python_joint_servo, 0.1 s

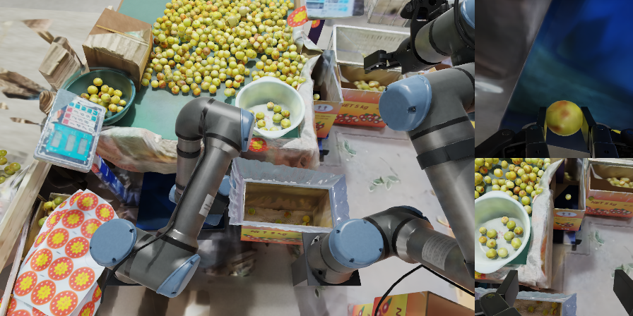R joints -72 -53 -111 -76 81 14, 374 -368 835, 52 1 -86, 0 -100 0, 88. L joints -113 -168 -123 40 111 133, 398 98 84, 41 22 -89, -45 89 1, 35. Camera -172 15 1333, 50 -2 -87, 0 -100 2
right.servo_j([-1.261, -0.923, -1.943, -1.324, 1.419, 0.250])
right.gripper.move(0.088)
left.servo_j([-1.969, -2.937, -2.147, 0.691, 1.930, 2.314])
left.gripper.move(0.035)

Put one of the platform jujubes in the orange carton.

left.servo_j([-1.977, -2.898, -2.181, 0.683, 1.933, 2.306])
left.gripper.move(0.000)
